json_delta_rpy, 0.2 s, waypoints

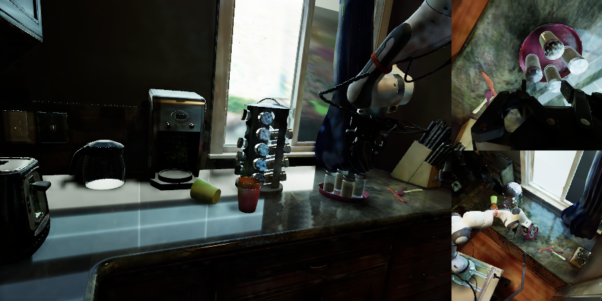R 517 -415 177, 13 -24 -96, 89 45 1, 60. Camera 80 583 349, 77 -60 -19, -60 -80 7

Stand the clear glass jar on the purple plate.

{"arm": {"position": {"x": -11.5, "y": 7.7, "z": 4.0}, "rotation": {"roll": 0.5, "pitch": 0.8, "yaw": -0.1}}}
